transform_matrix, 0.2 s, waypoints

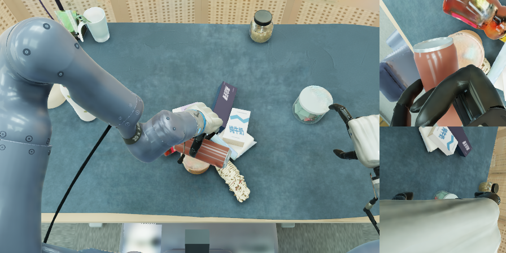R 347 -317 217, 47 47 -75, 75 24 62, 100, tips -17 69 140, -21 155 141, -35 75 101, -46 77 80, -64 76 77. L 317 7 146, -41 4 -91, 79 -48 -38, 59, tips 4 84 133, 18 134 147, 28 73 101, 37 82 77, 52 86 66. Camera 16 -3 872, 44 5 -90, 6 -100 -2
right matrix: -0.469 0.747 0.471 0.347 0.851 0.239 0.468 -0.317 0.237 0.621 -0.748 0.217; gripper: 0.100; thumb: -0.017 0.069 0.140; index: -0.021 0.155 0.141; middle: -0.035 0.075 0.101; ring: -0.046 0.077 0.080; little: -0.064 0.076 0.077
left matrix: 0.455 0.790 -0.411 0.317 0.875 -0.482 0.042 0.007 -0.164 -0.379 -0.911 0.146; gripper: 0.059; thumb: 0.004 0.084 0.133; index: 0.018 0.134 0.147; middle: 0.028 0.073 0.101; ring: 0.037 0.082 0.077; little: 0.052 0.086 0.066

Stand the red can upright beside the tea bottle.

left matrix: 0.455 0.791 -0.408 0.317 0.875 -0.483 0.040 0.006 -0.165 -0.376 -0.912 0.147; gripper: 0.014; thumb: 0.004 0.083 0.133
